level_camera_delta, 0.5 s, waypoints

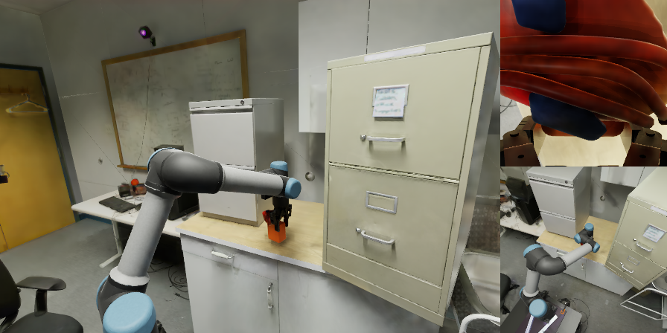R 118 545 1029, 2 100 -1, 72 0 70, 53. Camera 645, -1 24 97, 100 5 0

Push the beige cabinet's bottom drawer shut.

R505515502500500500460
